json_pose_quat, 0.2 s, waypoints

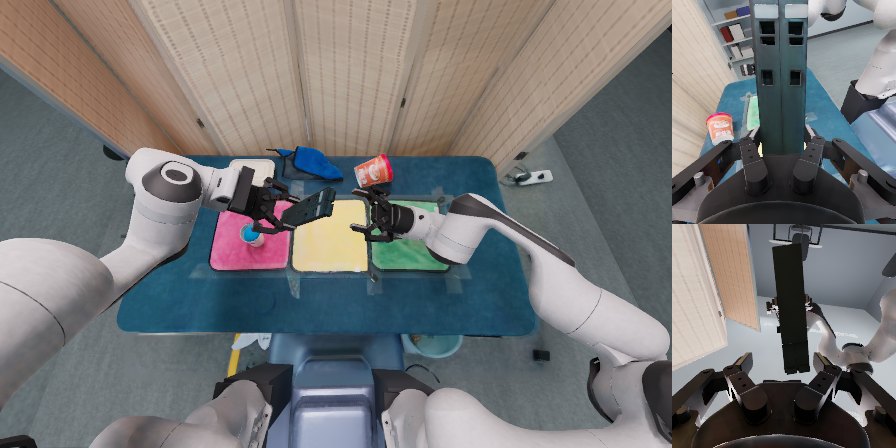R 494 -56 335, 0 91 42, -99 4 -9, 85. L 485 98 310, -1 -82 -57, -98 12 -15, 59. Camera 210 -29 875, 41 3 -91, 4 -100 -1
{"right": {"position": [0.494, -0.056, 0.335], "rotation": [0.625, -0.400, 0.360, 0.566], "gripper": 0.085}, "left": {"position": [0.485, 0.098, 0.310], "rotation": [0.298, 0.560, -0.686, 0.356], "gripper": 0.059}}

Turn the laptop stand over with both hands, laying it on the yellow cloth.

{"right": {"position": [0.495, -0.056, 0.337]}, "left": {"position": [0.498, 0.065, 0.317], "rotation": [0.333, 0.563, -0.651, 0.386], "gripper": 0.025}}
